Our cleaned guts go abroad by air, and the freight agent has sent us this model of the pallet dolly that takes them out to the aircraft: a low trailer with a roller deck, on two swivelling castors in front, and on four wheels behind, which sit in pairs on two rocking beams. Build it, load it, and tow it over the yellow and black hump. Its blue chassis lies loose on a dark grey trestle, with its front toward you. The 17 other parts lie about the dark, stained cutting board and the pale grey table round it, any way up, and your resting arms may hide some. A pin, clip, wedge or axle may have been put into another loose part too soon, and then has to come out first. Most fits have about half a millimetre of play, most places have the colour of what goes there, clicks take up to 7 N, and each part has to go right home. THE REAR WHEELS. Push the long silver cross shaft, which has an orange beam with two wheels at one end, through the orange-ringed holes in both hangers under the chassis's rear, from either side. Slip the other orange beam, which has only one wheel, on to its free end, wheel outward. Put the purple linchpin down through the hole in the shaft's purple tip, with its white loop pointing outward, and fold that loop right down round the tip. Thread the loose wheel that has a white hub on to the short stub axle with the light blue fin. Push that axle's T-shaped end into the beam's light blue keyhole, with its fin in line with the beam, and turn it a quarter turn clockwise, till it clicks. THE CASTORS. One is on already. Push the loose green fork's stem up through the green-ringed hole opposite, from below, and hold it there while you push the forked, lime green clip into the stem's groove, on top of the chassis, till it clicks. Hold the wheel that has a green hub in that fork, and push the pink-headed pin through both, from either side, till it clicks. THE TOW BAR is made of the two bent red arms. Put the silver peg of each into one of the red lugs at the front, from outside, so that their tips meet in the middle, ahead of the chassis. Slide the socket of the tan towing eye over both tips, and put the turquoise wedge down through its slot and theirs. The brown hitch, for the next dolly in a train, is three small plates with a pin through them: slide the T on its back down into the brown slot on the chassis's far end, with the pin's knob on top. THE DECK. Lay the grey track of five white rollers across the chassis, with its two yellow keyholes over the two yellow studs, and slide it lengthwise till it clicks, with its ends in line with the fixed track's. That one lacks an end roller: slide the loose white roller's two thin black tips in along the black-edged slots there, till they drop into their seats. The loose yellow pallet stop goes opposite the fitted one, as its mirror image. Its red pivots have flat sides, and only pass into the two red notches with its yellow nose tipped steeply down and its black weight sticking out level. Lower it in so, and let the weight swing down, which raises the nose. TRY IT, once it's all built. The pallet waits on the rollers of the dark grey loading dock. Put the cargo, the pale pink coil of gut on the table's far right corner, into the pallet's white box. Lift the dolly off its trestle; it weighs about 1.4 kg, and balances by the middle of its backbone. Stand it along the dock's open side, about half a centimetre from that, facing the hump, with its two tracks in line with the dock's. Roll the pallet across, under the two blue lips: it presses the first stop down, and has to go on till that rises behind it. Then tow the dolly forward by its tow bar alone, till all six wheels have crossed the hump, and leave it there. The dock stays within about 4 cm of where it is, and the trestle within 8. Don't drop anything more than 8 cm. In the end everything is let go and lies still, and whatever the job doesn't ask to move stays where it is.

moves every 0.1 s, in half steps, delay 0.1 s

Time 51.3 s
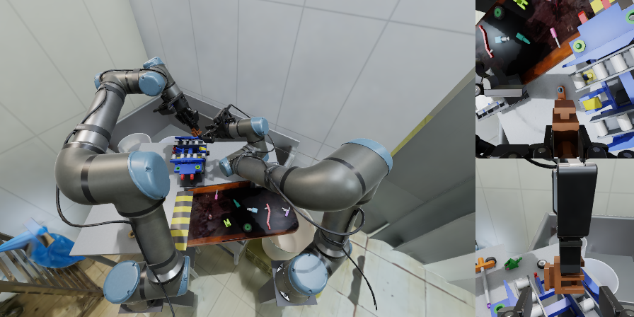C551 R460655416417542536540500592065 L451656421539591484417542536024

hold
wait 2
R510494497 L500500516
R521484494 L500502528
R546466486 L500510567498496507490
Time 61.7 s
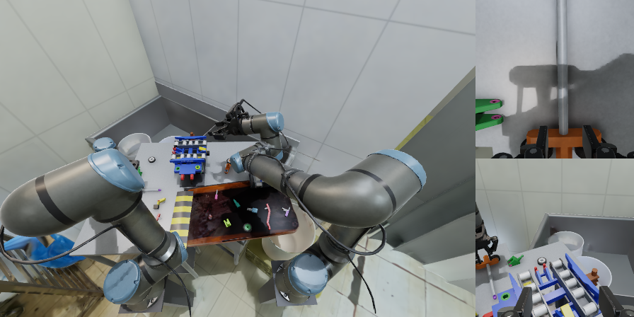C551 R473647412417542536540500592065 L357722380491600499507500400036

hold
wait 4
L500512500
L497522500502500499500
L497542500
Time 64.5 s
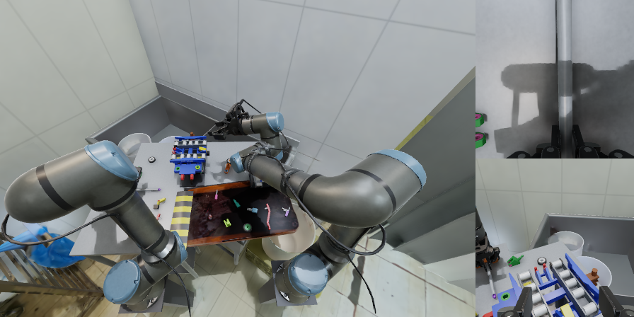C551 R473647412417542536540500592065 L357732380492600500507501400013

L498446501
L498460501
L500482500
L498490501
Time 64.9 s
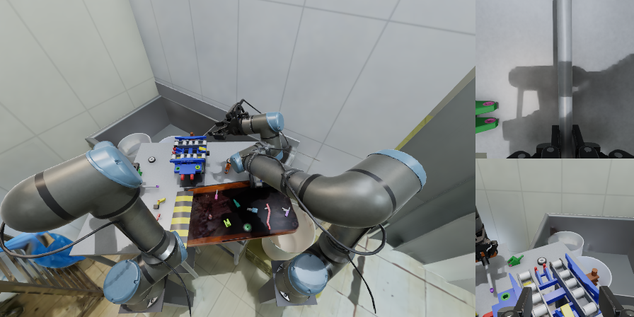C551 R473647412417542536540500592065 L357724380492600500507501400013

hold
hold
R502502486501494494500 L508488501500502500490
R503506472500488490500 L517478499500506500490
R495526443500464472500 L546454496499528498490
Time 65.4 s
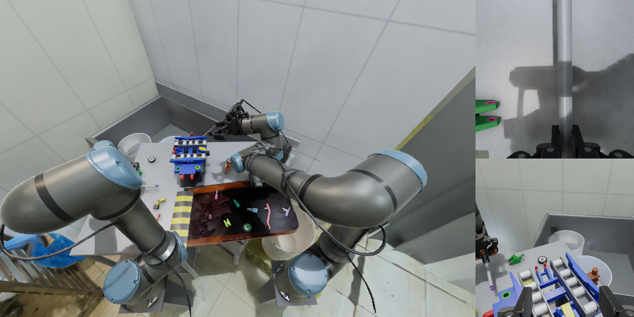C551 R473647411417544535538499592065 L357723380492600500506501400013

R486546422501444456500 L569438493497548497490
R471568400500416449472 L599424490495582497490
R465582392496402454472 L611422488495600497490
R461586400492408468474 L616426489495614497490
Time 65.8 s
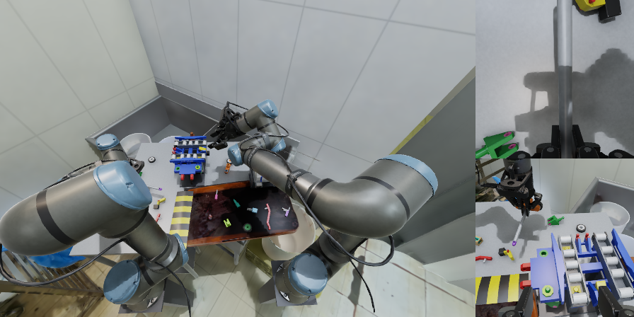C551 R469659394427568496490495599048 L373710378494600501461498408013

R461584413489424480490 L614432488496614495490
R471564444491458492500 L609438489497616497490
R480544465496478498500 L609440489499616498490
R492520486 L609444489499616498490
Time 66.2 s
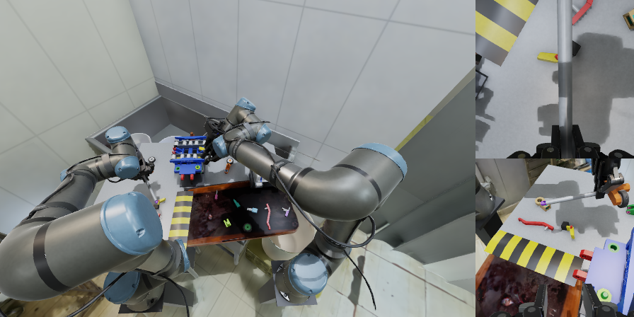C551 R464670382439573470457502590038 L391700376497600501414498450013

R497512493 L609444489500614497490
R500504500 L609448489500614497490
L611450488502614496490
L614454488502616496490
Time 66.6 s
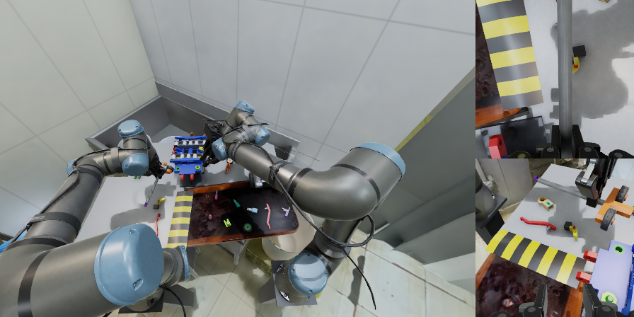C551 R463672381439573469456501590038 L414689374500600502405500530013

L616456489502614496490
L612466489503602497490
L606474489503590497490
L578490491503558497490
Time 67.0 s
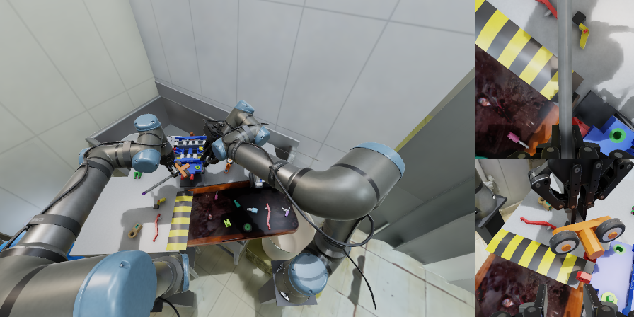C551 R463672381439573469456502590038 L434682372504600502444500583013

L553498496502534499490
L523504500502510499490
L510504500
hold
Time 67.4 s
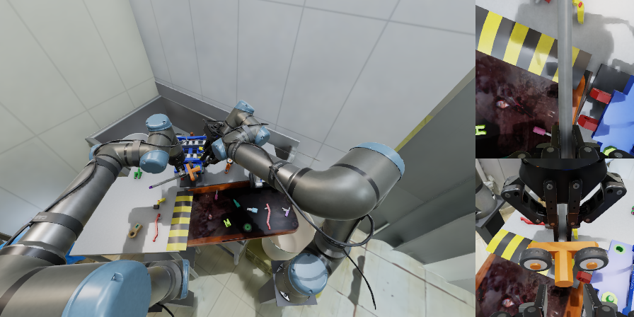C551 R463672381439573468456502590038 L441682371505600502457500590013

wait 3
R493506498
R487514493
R474526487504500502500
R471536483
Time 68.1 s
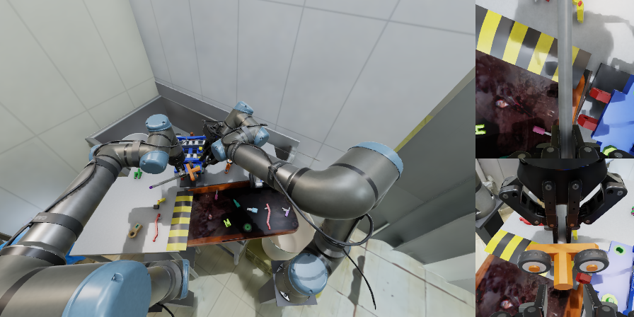C551 R462673380439573469456501590038 L441682371505600503457500590013

R472536484
R477530488
R485520491
R489514493
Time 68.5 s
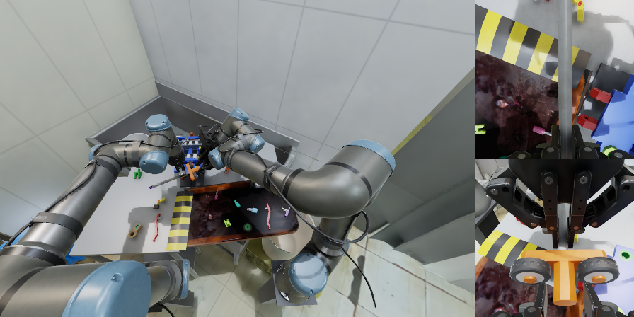C551 R457679378438573470456500590038 L441682371505600503457500590013

R496506495
R497504497
R499502498501500502463
R499502498501500502463
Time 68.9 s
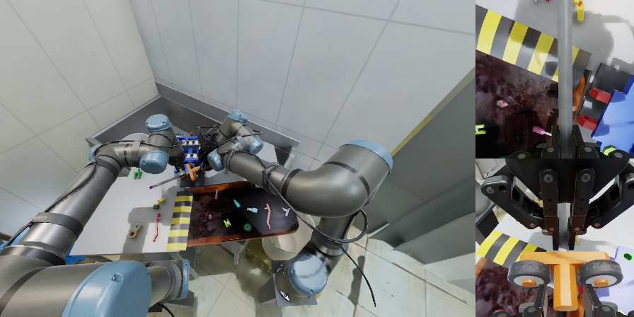C551 R456680378438573470456499590036 L441682371505600503457500590013

R500502497500500500464
R502500499500500500478
R502500499500500500478
R500500500500500500478
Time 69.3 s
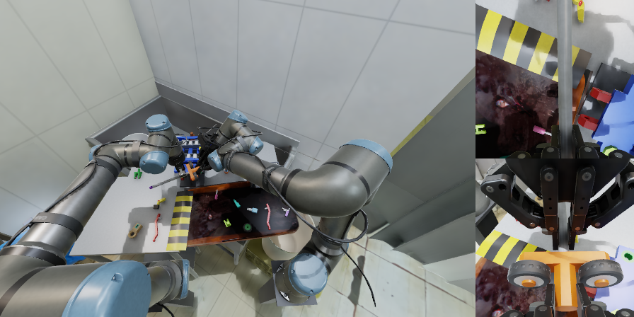C551 R456680377438572470456500590023 L441682371505600503457500590013

hold
L500498500500500500520
L500498500500500500520
L500498500500500500520
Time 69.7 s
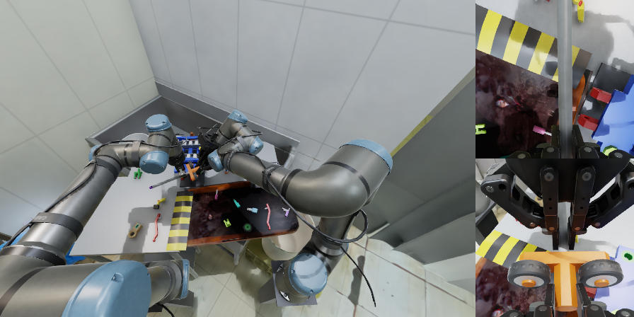C551 R456680377438572470456500590023 L441682371505600503457500590022

L500500500498500501511
L500488500
L500478500
L499460498
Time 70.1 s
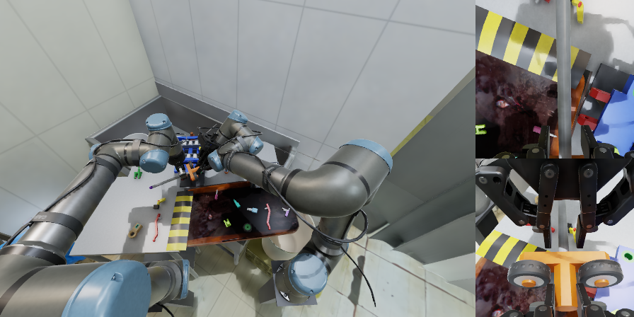C551 R456680377438572470456500590023 L441681371505600502457500590033

L497448497
L496450498
L497462500
L500482500
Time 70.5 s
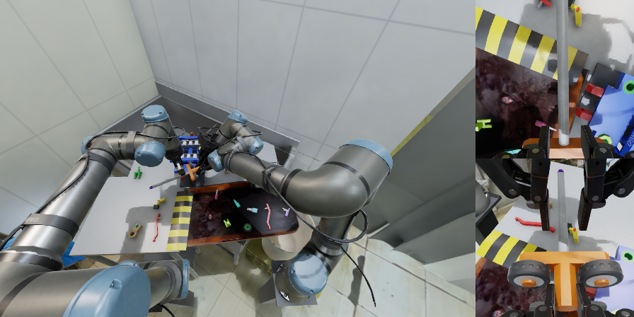C551 R456680377438572470456500590023 L440672371505600502457500590033

L500492500
hold
hold
R510494502
R520488502
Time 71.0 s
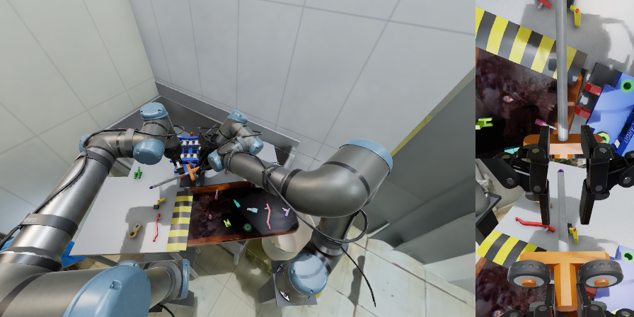C551 R456680377438573470456500590023 L441671371505600502457500590033

R550476508506502495490 L509498508500492500500
R571466512510502490490 L515498516499482498500
R607464514515504480490 L531506532497454500500
R622464515517504476490 L538514541494432499500
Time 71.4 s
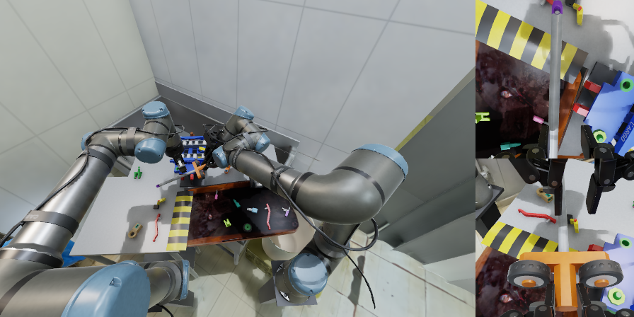C551 R468675379443578474457498590023 L443671373505600502447501585033

R636466516520506471490 L547524549491404502500
R639472514519504467490 L547530552490392500500
R641478513518504465490 L549536551490386500513
R639478514518502465490 L547536552491386502513
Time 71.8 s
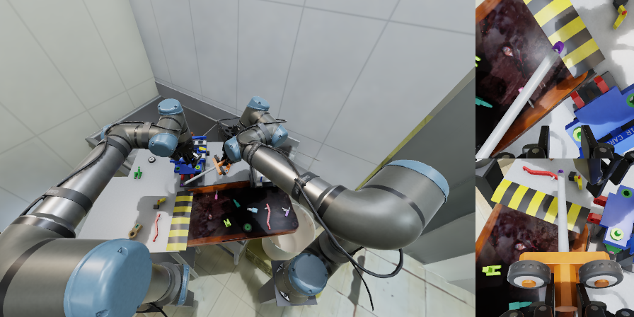C551 R490670381457589484459496591023 L450675381504600500410504543033

R639484514517500463490 L547538549491386502512
R641486513516498462490 L547540549493384503500
R641494513514498460490 L546542548494386502500
R641498513513498462490 L546542548494386502500
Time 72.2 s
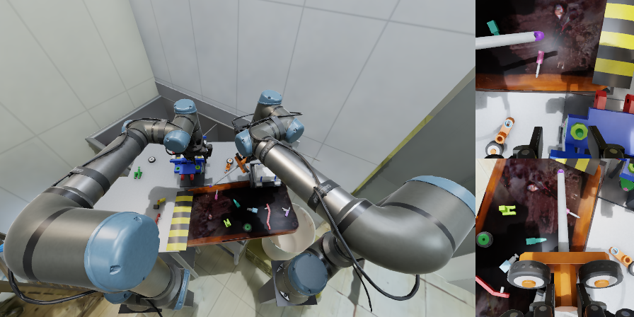C551 R516668383479598494457497590023 L459682390504600497404503471046

R624508511509498470490 L543544547494386502500
R609516508506498475490 L546544548495386504500
R571520505502498486490 L544546549495386504500
R547518504501500492490 L546548548495386504500
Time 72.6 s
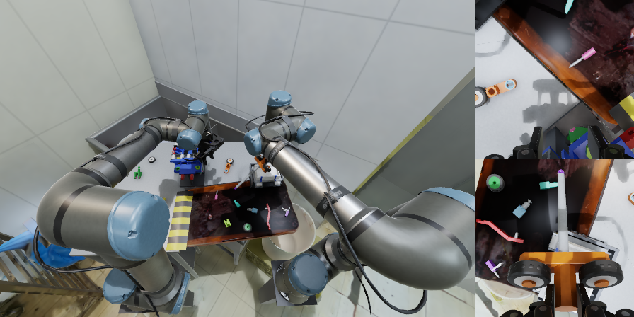C551 R540670385500600500456500590023 L468690400504600497457499410046

R518512501 L544550549495384504500
R508506501 L546552548497384505500
L547554549498386504500
L547556549499386506500
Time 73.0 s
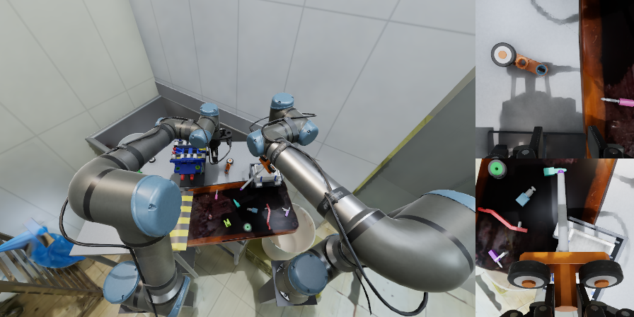C551 R542671385500600499456501590023 L475698408504600498521497402046

L549562551499386506500
L550566552499384506500
L549572551501398504500
L547574549501410504500
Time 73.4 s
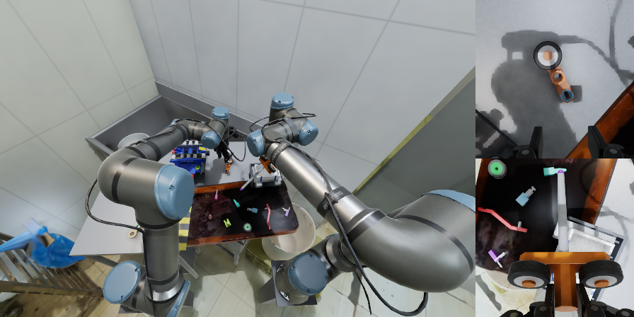C551 R542671385500600499456501590023 L485710418501600500586499448046

L534562536501446502500
L524546524500470500500
L510522510500494500500
L507510502
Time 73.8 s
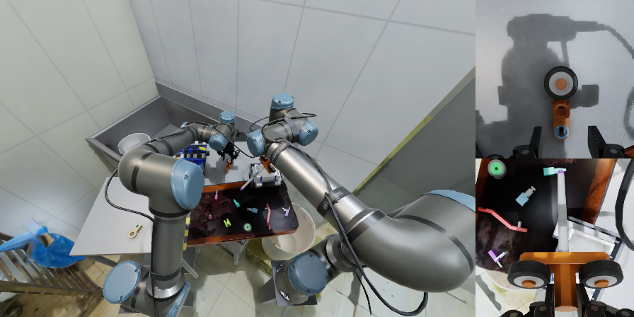C551 R542671385500600499456501590023 L490719424500600500596500471046

hold
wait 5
L498514501
L497524503
L494544505
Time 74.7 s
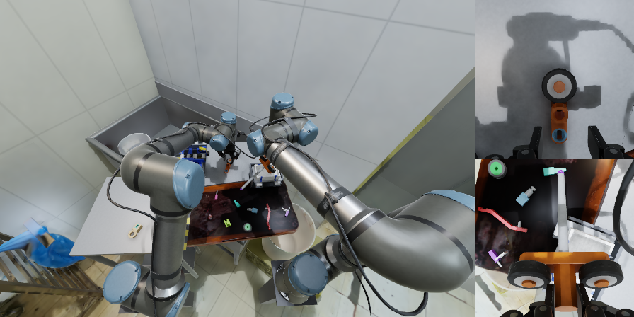C551 R542671385500600499456501590023 L490721424500600500596500471046

L492554506
L494552505
L497542503
L498528501
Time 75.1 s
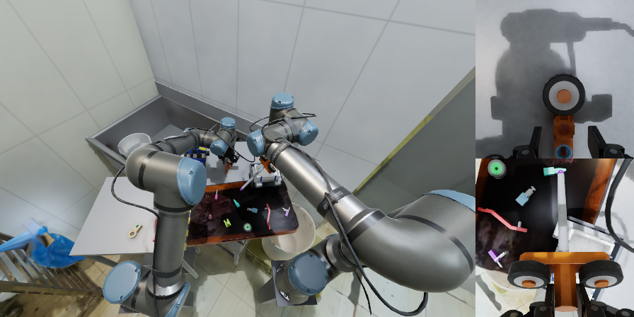C551 R542671385500600499456501590023 L489730425500600500596500471046

L498518501
L498508501
hold
L498502501500500500460
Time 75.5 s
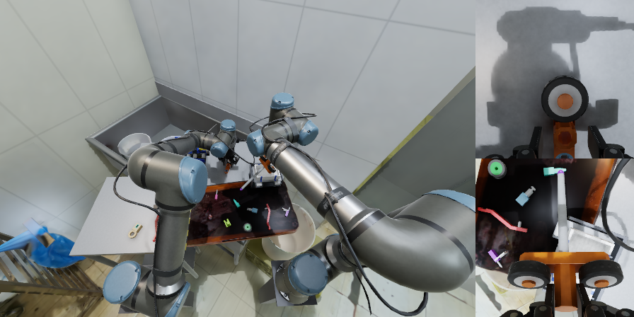C551 R542671385500600499456501590023 L489732425500600500596500471046

L498500501500500500460
L498500501500500500460
L500500500500500500472
L500500500500500500478
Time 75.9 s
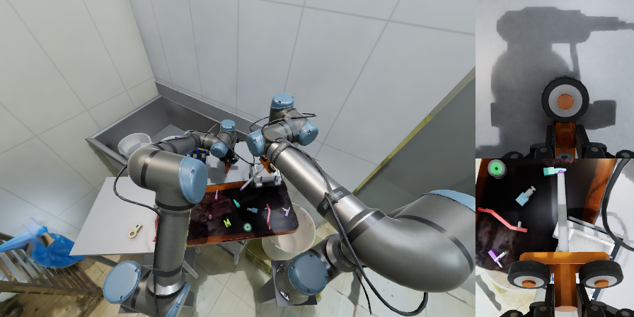C551 R542671385500600499456501590023 L489732425500600500596500471022

L500500500500500500478
L500490500500500500478
L500480500
L500456500
L500436503
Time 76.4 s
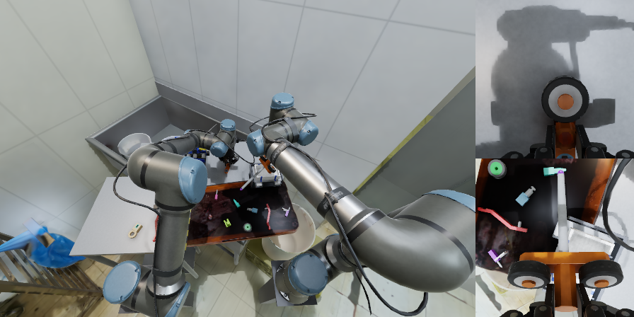C551 R542671385500600499456501590023 L489731424500600500596500471022

L501440502
L501456502
L501478502
L501486502
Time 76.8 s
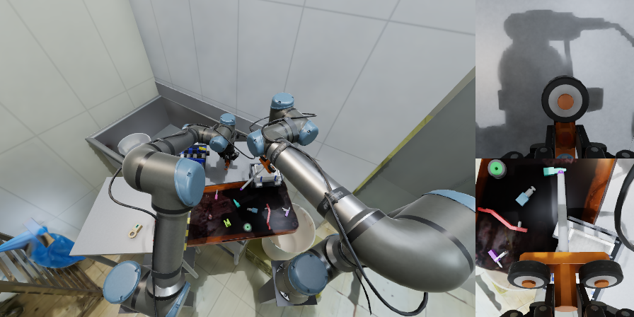C551 R542671385500600500456501590023 L489722425500600500596500471022

L500494500
L500494500
L500496500
hold
